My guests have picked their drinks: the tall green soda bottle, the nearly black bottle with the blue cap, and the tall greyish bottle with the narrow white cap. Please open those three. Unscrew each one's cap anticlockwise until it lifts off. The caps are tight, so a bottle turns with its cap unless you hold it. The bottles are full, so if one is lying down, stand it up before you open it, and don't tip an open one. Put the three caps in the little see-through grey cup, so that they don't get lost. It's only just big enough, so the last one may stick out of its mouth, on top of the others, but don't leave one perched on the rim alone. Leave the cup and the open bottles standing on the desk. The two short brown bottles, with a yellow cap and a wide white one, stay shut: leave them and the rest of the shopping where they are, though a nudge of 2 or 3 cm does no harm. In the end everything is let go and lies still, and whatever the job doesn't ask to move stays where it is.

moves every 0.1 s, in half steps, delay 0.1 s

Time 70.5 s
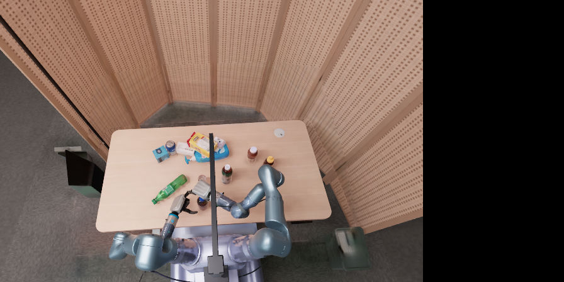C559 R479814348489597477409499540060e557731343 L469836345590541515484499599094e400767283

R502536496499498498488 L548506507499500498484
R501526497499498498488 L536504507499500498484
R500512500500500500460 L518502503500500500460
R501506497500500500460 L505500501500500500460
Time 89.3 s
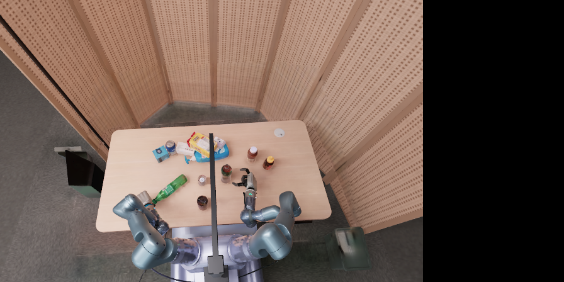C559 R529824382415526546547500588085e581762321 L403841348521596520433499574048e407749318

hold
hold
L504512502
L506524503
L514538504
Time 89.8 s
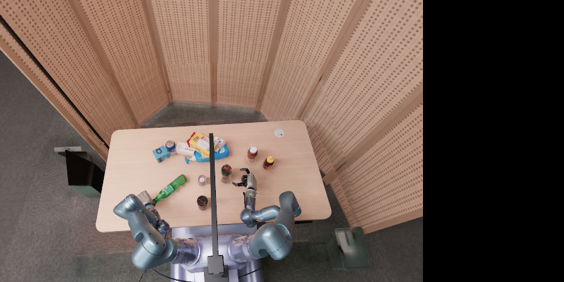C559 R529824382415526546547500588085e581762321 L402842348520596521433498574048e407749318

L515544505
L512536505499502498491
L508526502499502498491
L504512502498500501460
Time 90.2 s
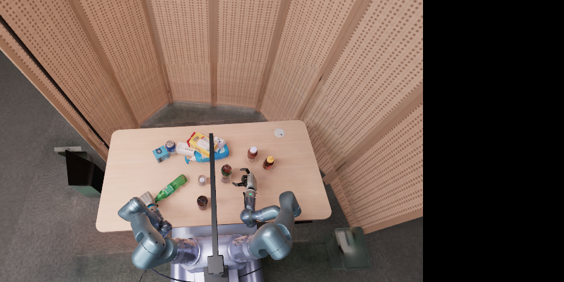C559 R529824382415526546547500588085e581762321 L405850350521596521433499574048e410755316

L502506499498500501460
L500502500500500500474
L502502499500502500474
L502502499499502498474
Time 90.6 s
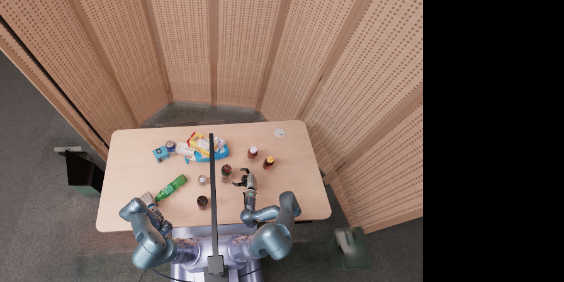C559 R529824382415526546547500588085e581762321 L405851350521596520433499574031e411756316

hold
hold
hold
hold
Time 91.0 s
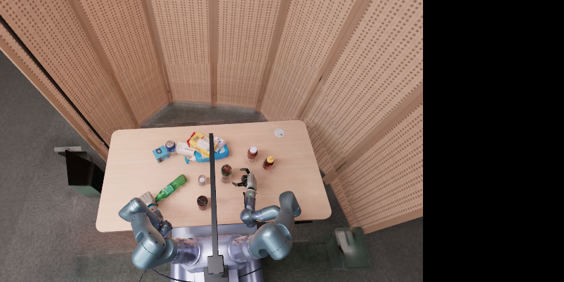C559 R529824382415526546547500588085e581762321 L405851350521596520433499574031e411755316

L504482502
L506462503
L513424518
L514394533
L524386546505498501490
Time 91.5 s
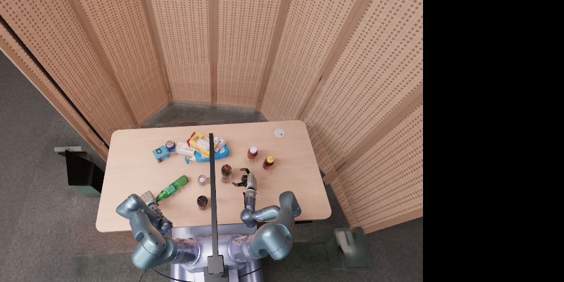C559 R529824382415526546547500588085e581762321 L408842349523596517434502575031e409749319

L531388549505498501490
L541392555
L546398559
L554406566
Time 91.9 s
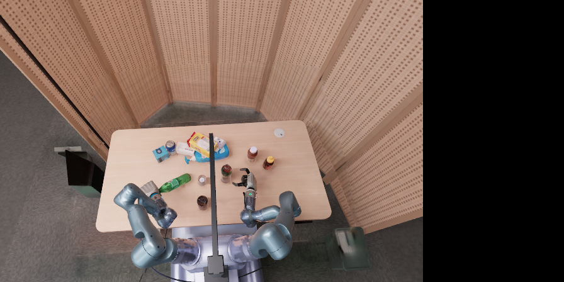C559 R529824382415526546547500588085e581762321 L416822357522596517433502574031e410735326

L558410568
L564416571
L567420572
L571430575498498508490
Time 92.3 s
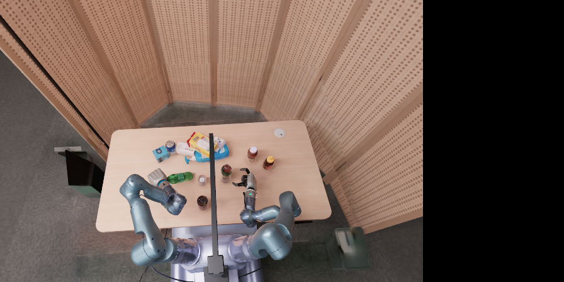C559 R529824382415526546547500588085e581762321 L428807369522596517434502575031e418724332

L573440578490498515490
L579454577484498521490
L577468569478500526490
L572480560480498525490
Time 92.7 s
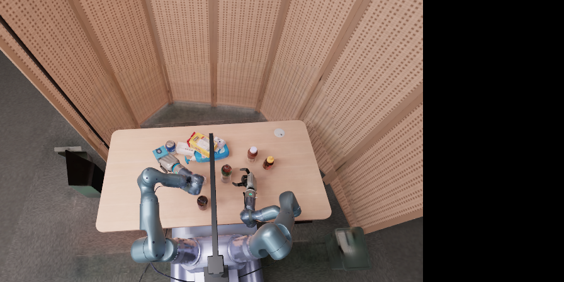C559 R529824382415526546547500588085e581762321 L441798383507600505433501575031e435718336

L563488554483498523490
L547496538488498516490
L533498525493498511490
L514496513497500506490
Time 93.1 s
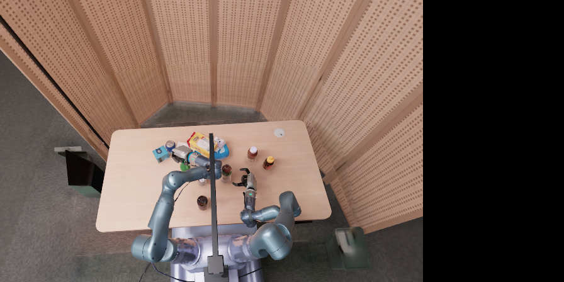C559 R529824382415526546547500588085e581762321 L452796392493599492433501574031e457723335

L505496504
L498494501
L497492502
L497492502
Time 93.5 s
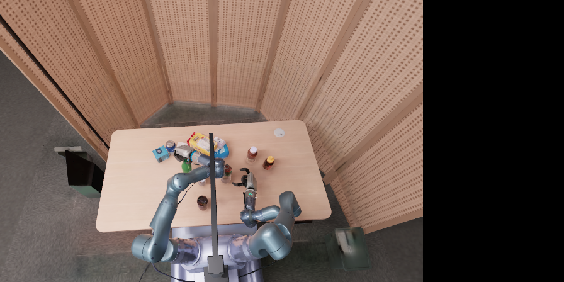C559 R529824382415526546547500588086e581762321 L454797393492599491434502575031e461724334

L497492502
L497494502
L497496502
hold
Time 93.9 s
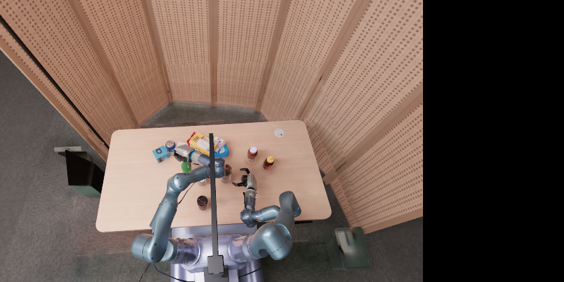C559 R529824382415526546547500588086e581762321 L454796393491599491433501575031e461724334

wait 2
L500502500
L500506500504500500490
L500512500
L499514498
L499510498498500501531
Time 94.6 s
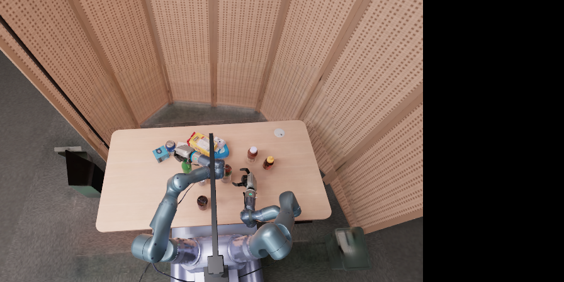C559 R529824382415526546547500588086e581762321 L454797393492599493433499574031e461725334

L500504500500500500531
L500502500500500500520
L501506497497500499506
L502508496
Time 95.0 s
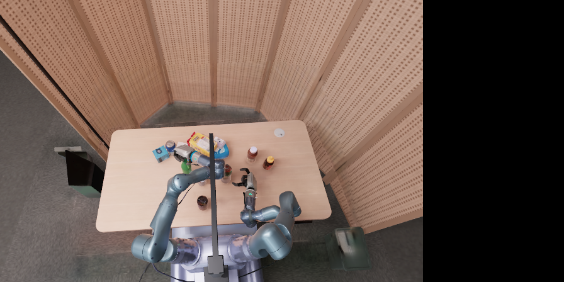C559 R529824382415526546547500588086e581762321 L453797394491599494433499574047e461726334

L502508496
L502506496
R494484501500496496467 L502488499
R486468504499492491467 L500474500
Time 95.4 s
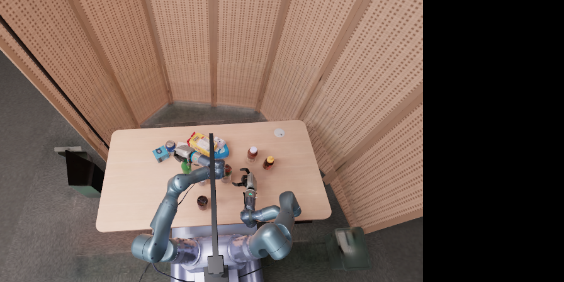C559 R529823381415527545546500589080e581760322 L453797394491599493433499574048e461725334

R473432513501480481488 L498460501504500495500
R463408516500472472500 L497456502507502492500
R456390523505470469500 L485468502513504483500
R452394521503468468500 L475484501520506475500
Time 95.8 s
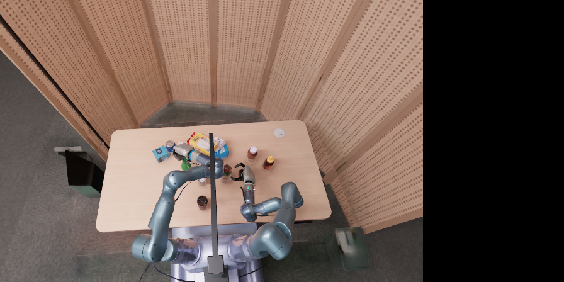C559 R523812383414539533534495594056e581751329 L454792393494600495434500575048e457720335

R432408523507464464500 L465506492524508470539
R413426522510462462500 L463520491530510464539
R394448517512460461500 L465546483529508462521
R392462521513460458500 L464562477529506462505
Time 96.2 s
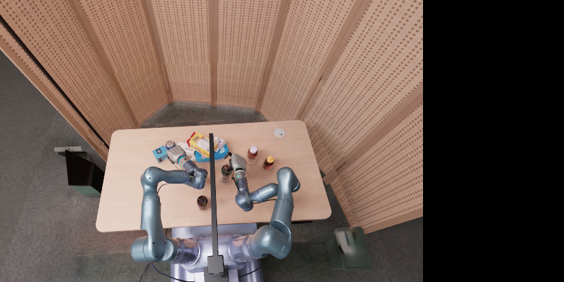C559 R508792388423563512502483599056e571730340 L449794393521596517438499579084e433717336

R383472517511462459500 L469576470529504462500
R380476516511466459500 L471578466529502462500
R377484511508470458500 L481576463529498462500
R375488507504474459500 L483570462529494462500
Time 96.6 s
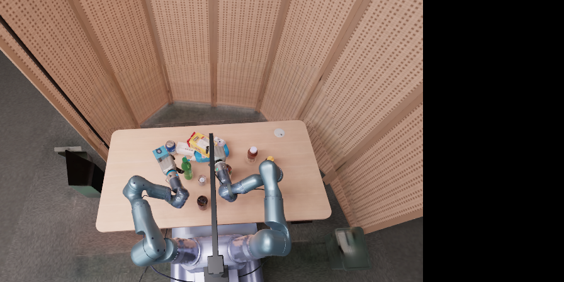C559 R485786392446584502471479593056e551719344 L443807388547579539439498579085e416731330

R376494505501478458500 L488558468529492462500
R374500501500480456500 L491550473529490462500
R399512496499484459500 L501536486524492470500
R424520493499486462500 L509528495521494476500
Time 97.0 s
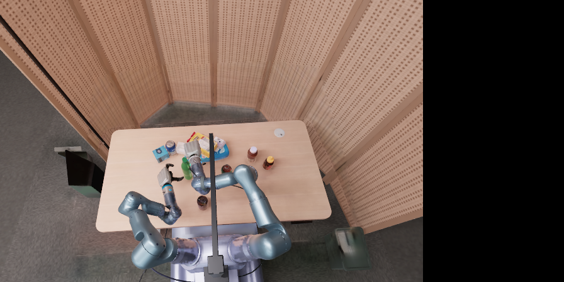C559 R461785395476597498452490587056e527715339 L442817383563552557433499574085e409749320

R462522494498490473500 L514514504515496482500
R481516495498494485500 L510512501507498489500
R500510500499498494500 L506504503
R499504498
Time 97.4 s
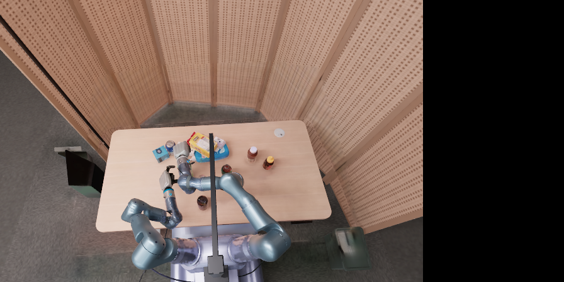C559 R454788394494600496445499584056e515717333 L443819384567539563431500573085e410756315

hold
R502500503
R502500503
R504500502
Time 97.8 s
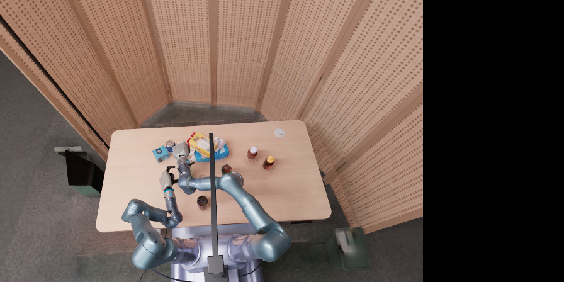C559 R453788394493600496445500583056e515717333 L444820384567539563431500573085e411757315

hold
hold
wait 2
R502512503 L511502512
R503524505 L524504525
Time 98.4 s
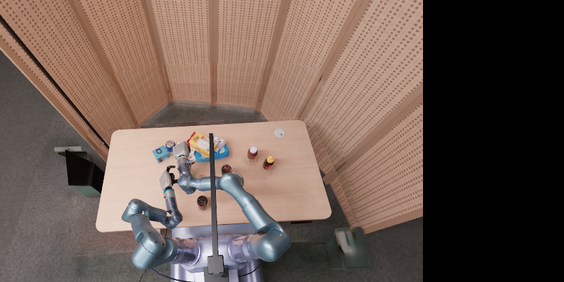C559 R453788394493600496445500583056e515717333 L444820384567539563431500572085e411757316

R503540501 L536506535
R502548499499500498500 L543508538
R502540499501500497489 L537506532500500500487
R499528498499500498489 L530504524500500500487
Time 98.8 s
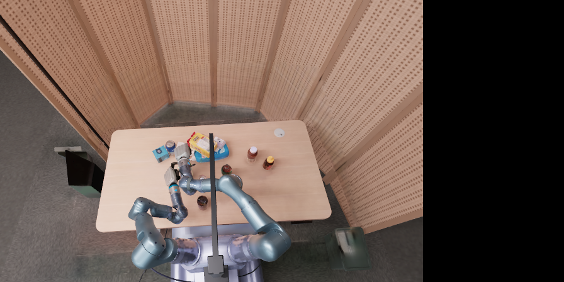C559 R454796395494600496445500584055e514722333 L450821391567539564431500572085e417758318

R497512499500500500460 L514502513500500500460
R499504498500500500460 L506502503500500500460
R499502498500500500476 L502502499500500500460
R499502498500500500476 L499500498500500500460
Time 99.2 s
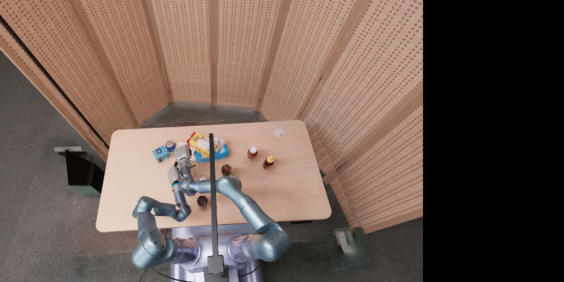C559 R454798395494600497446500584031e514724332 L453821393567539564431500573052e420759319

R499502498500498500476 L497500499500500500460
L497500499500500500460
hold
hold
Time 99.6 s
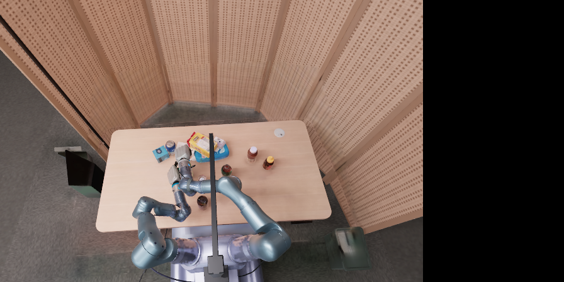C559 R454798395494600497445499584031e514724333 L453821393567539564431500573052e420759319

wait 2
R499502498500490500490 L498500501498508501490
R499502498500480500490 L498500501498516501490
R502500499499462498490 L498500501500534500490
R501500497499446498490 L497500502500546500490
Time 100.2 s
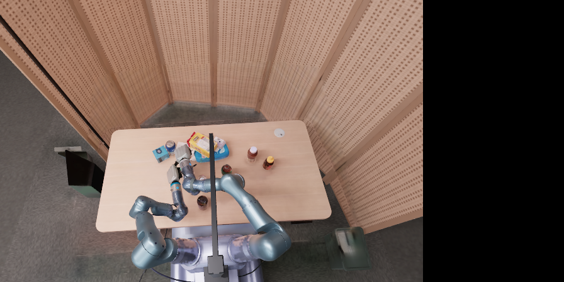C559 R454798395495600496437499577031e519722335 L453821393572539557438500578052e416756319

R501500497498440501490 L497502502499552503490
R499500498500438500490 L498502504499554503490
R501498497500438500490 L498502504500554504490
R500498496500438500490 L497502502501552506490
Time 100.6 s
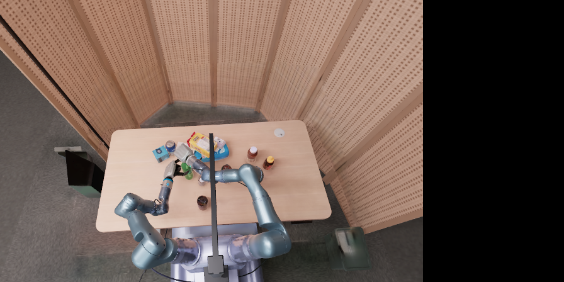C559 R454798395496600494413500550031e535720342 L453821393587537532465501594052e407748319

R499496494500448500490 L497502502501544506490
R501498495499456498490 L499502503501538506490
R500482496499474498490 L499500503502524503490
R499470494498488501490 L502500503502512503490
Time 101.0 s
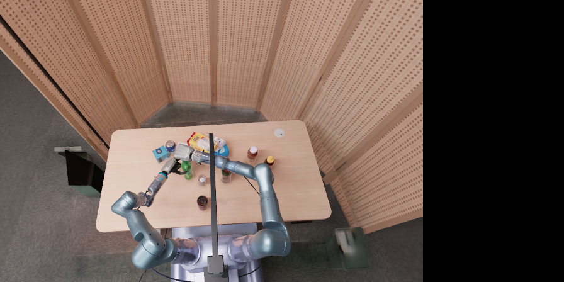C559 R455797395499600493401500513031e549729344 L452822393592538502497501600052e406745320

R496462498
R496464498
R497478499
R499492503
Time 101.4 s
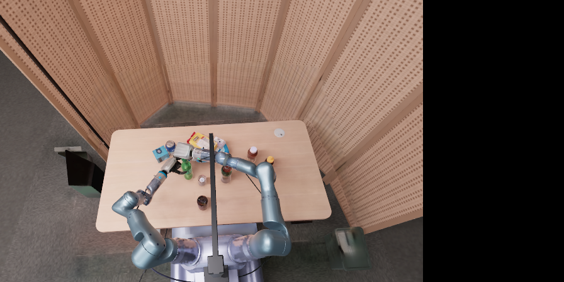C559 R454791395499600493400500509031e550726344 L452822394592539499500500600052e406745320

hold
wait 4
R509486495502494499490
R519476489500490500490
R544484480500480500490
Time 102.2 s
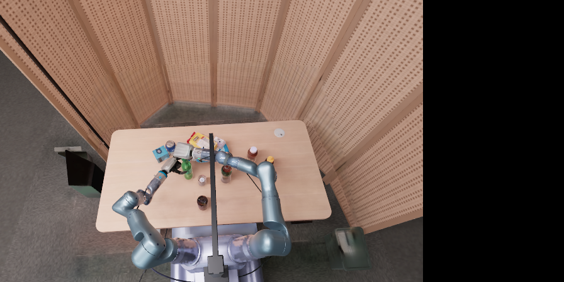C559 R455789394499600493400500508031e551725344 L452822394592539499500500600052e406745320

R564500468500472500490
R577542458497476499490
R580570459498482501490
R567598464498490501490
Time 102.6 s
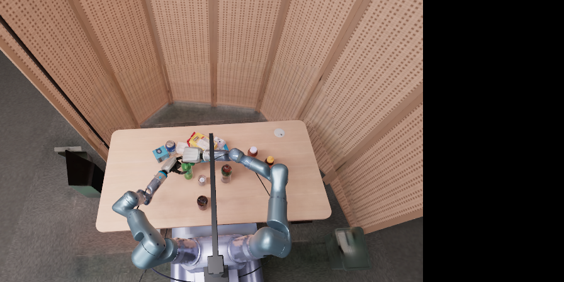C559 R468792387501600494401500490031e564731342 L453822394592539499500500600052e406745320

R554606474
R530616488497508499490
R514622504497516499490
R500610507498518501490
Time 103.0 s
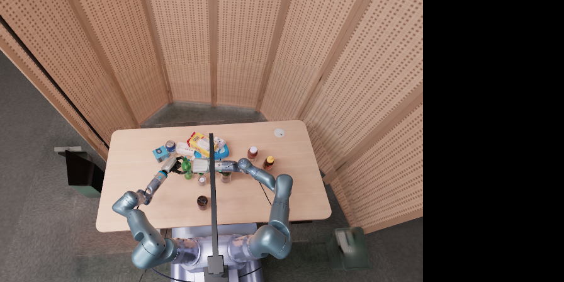C559 R477815383501600494400500490031e570748336 L453822394592539499501500600052e407745320

R498596508498520501490
R497562506498516501490
R499540503498514501490
R499516503500508500490
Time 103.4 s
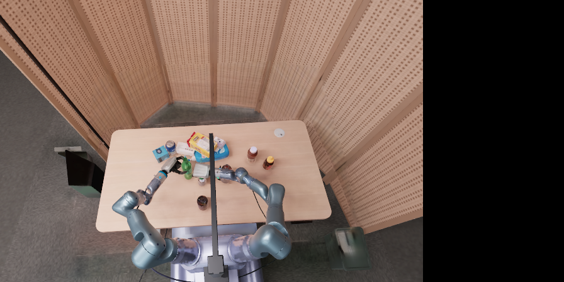C559 R476832384500600493400500502031e564761330 L453822394592539499501500600052e407745320

R503506501
hold
hold
R500510500 L500500500500500500540
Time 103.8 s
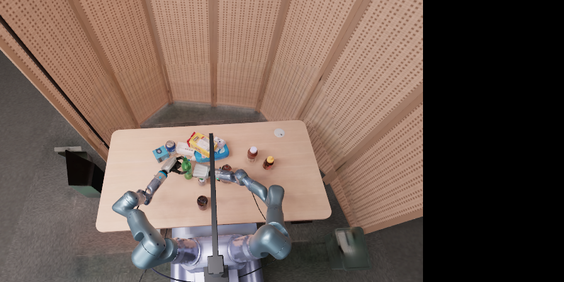C559 R476833384500600493400500504031e563763329 L453822394592539499501500600052e407745320

R498520501 L500500500500500500540
R496524498 L500500500500500500533
R495520499 L498504497498500501512
R497510499501500502518 L498504497498500501506
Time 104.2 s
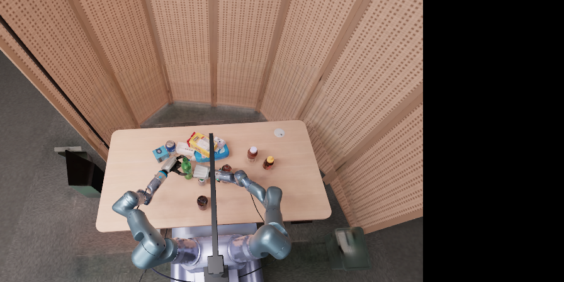C559 R476837385500600493400501504031e561764328 L453821394592539500501500600083e407745320

R497500499501500502518 L497504499
R499498498500500500512 L496502500
R500500500500500500505
hold
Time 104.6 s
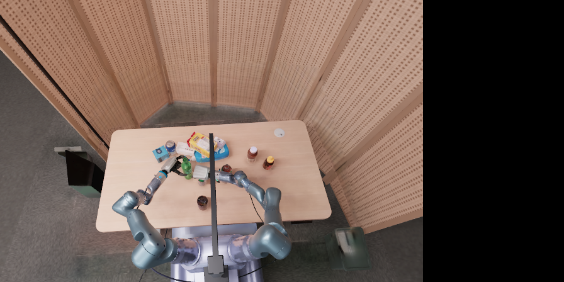C559 R476837384500600493400500504035e560765327 L453821394592539499501500600085e407745320

hold
hold
R500486500 L478496499
R500470500 L456490500
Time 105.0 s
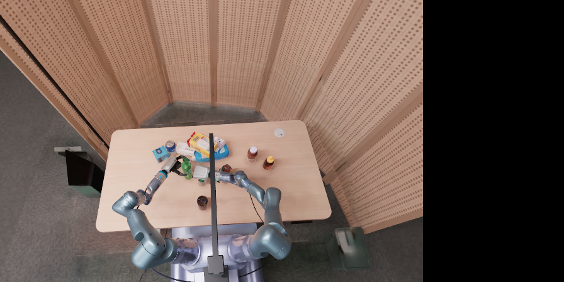C559 R476837384500600493400500504036e561764328 L452821394592539499501501600085e406745320

R504446502 L425482502
R506428503 L409476502
R506424506 L425482502
R504430507 L450490501
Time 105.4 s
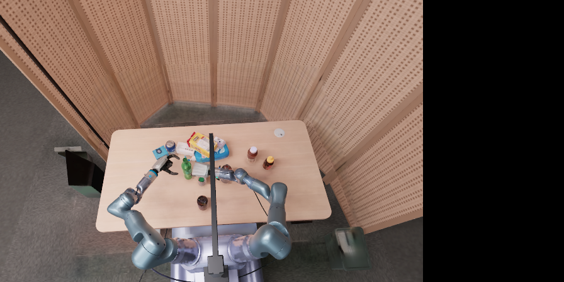C559 R475825384499600492400499504036e567757331 L438818394592538500500501600085e403743318

R503450505 L480496498
R503468505 L495500499
R503488501
hold
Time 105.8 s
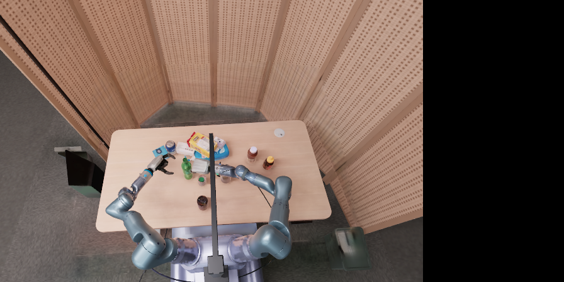C559 R476816384500600493400500504036e571749335 L434817394592539500500501600085e402743317

hold
hold
hold
hold
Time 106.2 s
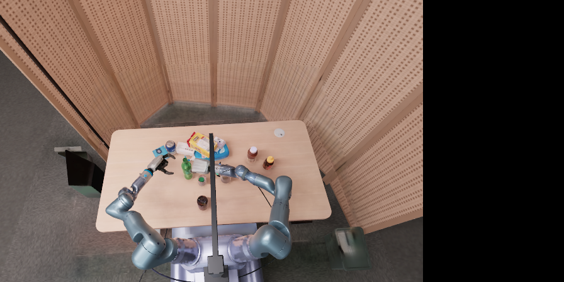C559 R476816384500600493400500504036e571749335 L434817394592539499500501600085e402743317

hold
hold
hold
hold
